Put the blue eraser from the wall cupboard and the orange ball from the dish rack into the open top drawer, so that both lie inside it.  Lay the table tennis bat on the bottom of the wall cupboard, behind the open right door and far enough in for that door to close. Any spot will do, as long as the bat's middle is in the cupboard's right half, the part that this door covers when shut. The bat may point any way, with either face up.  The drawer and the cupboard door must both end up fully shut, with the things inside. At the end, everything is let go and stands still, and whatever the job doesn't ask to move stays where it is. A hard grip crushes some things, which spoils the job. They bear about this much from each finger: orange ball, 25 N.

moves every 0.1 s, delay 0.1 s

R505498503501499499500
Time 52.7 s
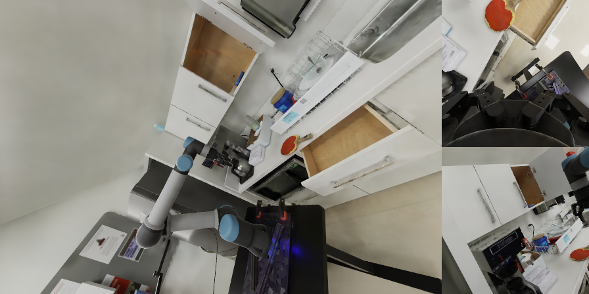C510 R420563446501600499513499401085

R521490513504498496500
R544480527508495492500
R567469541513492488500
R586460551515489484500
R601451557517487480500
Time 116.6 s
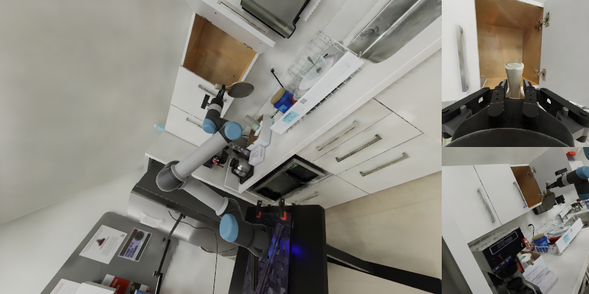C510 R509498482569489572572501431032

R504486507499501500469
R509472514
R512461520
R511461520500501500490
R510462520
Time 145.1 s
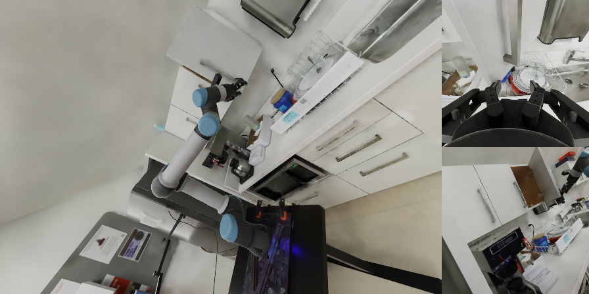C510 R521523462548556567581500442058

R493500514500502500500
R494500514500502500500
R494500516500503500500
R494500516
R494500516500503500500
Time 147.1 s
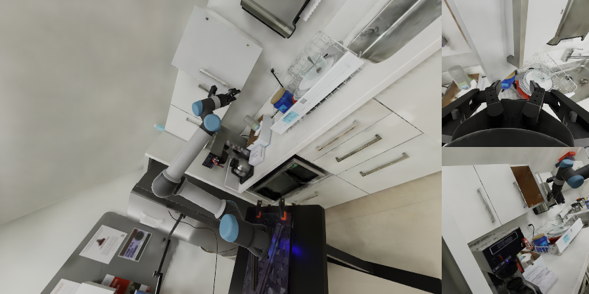C510 R512523489558556559571500430058

R500501518500503500500
R500501517
R501501517500502500500
R501501514
R502501515500503500500
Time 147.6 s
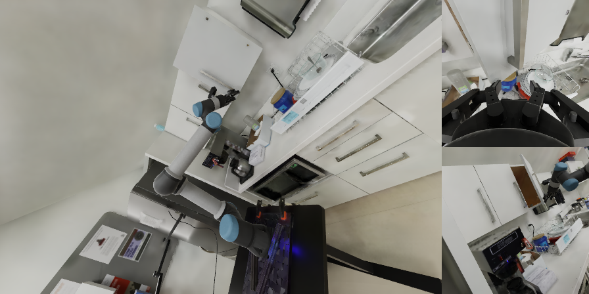C510 R511523496560556557569500427058

R502501516
R503500518500503499500
R503500517500502499500
R503501517500503500500
R503501518
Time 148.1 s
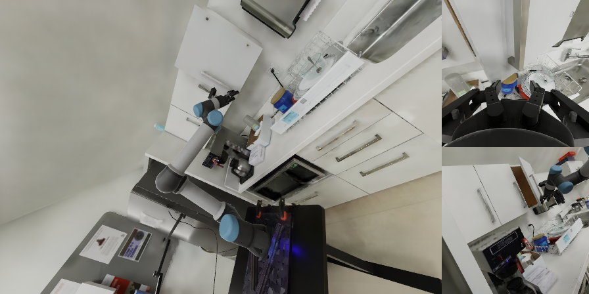C510 R511523503563556554566500425058

R503501518500503500500
R503501515
R503502514500503500500
R504502515
R505502518500503500500
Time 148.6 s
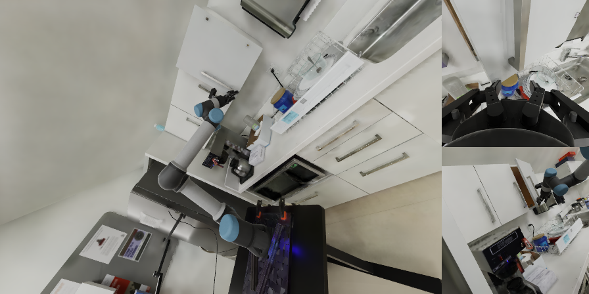C510 R511523509565556552563500422058

R506501518
R505501518500503500500
R505501517
R505502517500503500500
R505502514
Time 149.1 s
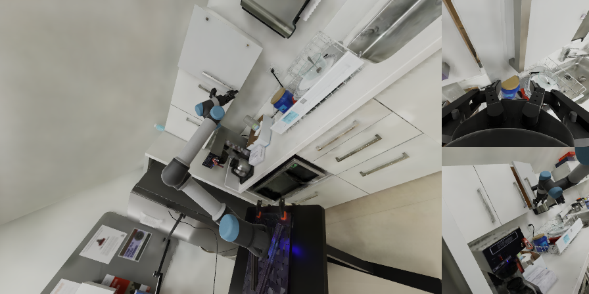C510 R513522517567556550560499420058

R505503513
R505502511
R505502512500501501500
R505502511
R505503510
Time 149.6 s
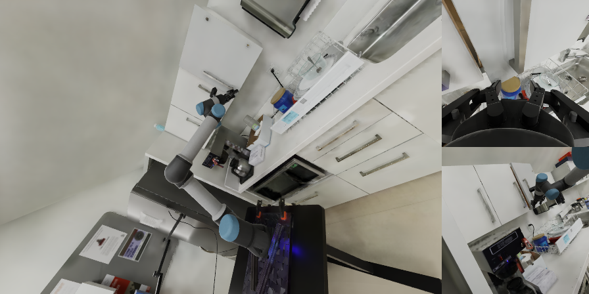C510 R514522522567556548558500419058

R505503509
R504502508
R504502508
R503502507
R503503507
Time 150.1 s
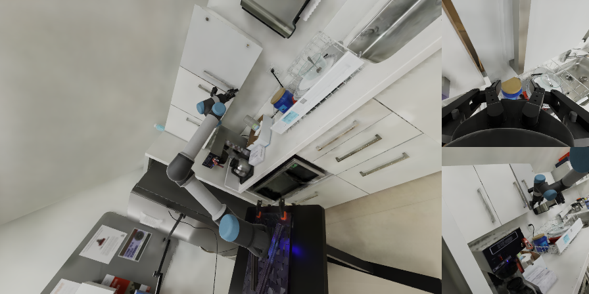C510 R516522525567556548558500419058

R503503506
R503503505500501500500
R503502505
R503502505
R503502505
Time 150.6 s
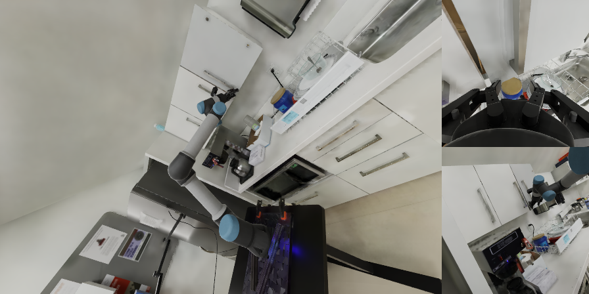C510 R516522526568556548558500418058

R502502504
R502502504
R502502504
R503503505
R502503504
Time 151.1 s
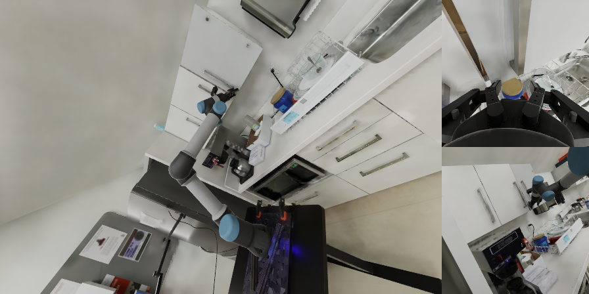C510 R517522527568556548558500418058

R502503504
R502503504
R503503505
R503502505
R502502504
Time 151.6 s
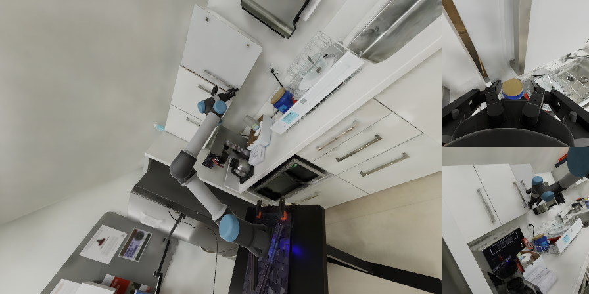C510 R517522529568556548558500418058

R501502502
R501503502
R501503502
R501502501
hold
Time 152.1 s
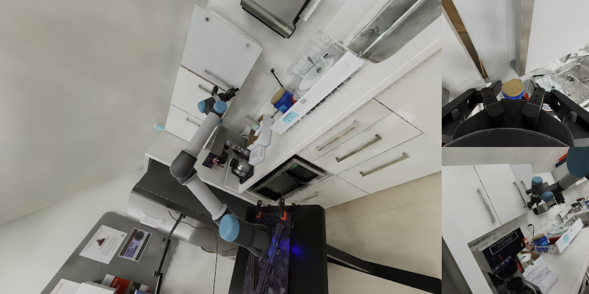C510 R518523529568556548558500418058

hold
R484487490500501500527
R467473479500501500527
R453462470500500500526
R452461469500500500514
R452461469
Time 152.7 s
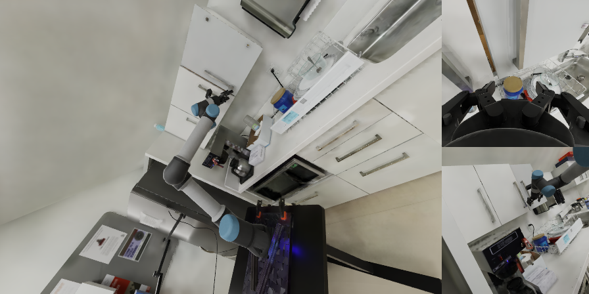C510 R505513521568556547557500418085

R453461468
R470475479
R486488490
R499499498
hold
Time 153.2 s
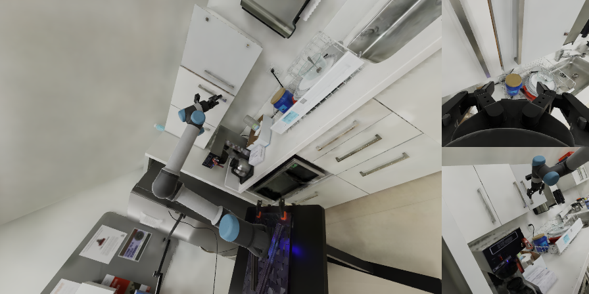C510 R493503513568556547557500418085

hold
R499498499
hold
hold
hold
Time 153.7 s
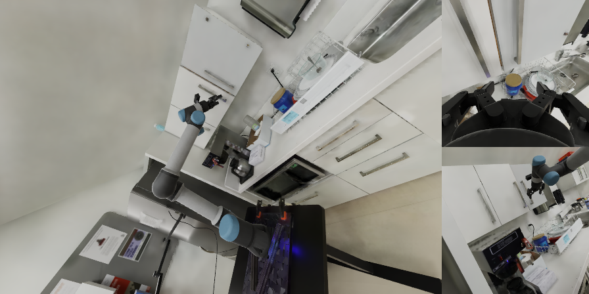C510 R493503512568556547557500418085

hold
hold
hold
hold
hold
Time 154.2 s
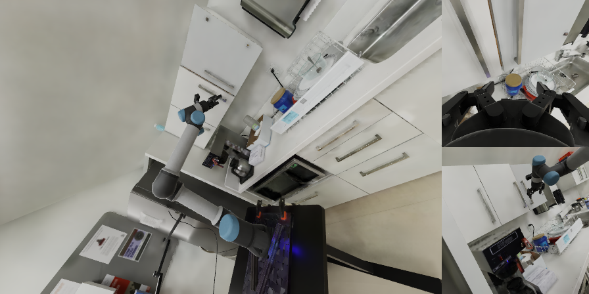C510 R493503512568556547557500418085

done
